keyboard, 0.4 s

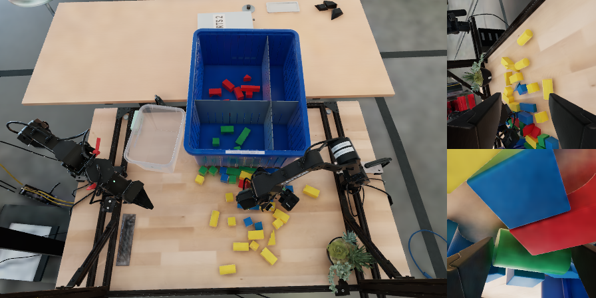R 201 1008 327, 34 87 36, -72 0 69, 59. L -240 800 202, 71 56 -42, -52 83 22, 39. Camera 1026, -1 90 44, 100 1 0

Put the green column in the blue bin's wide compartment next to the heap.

R> a9 r76 s8 i3 q9 j3 x20
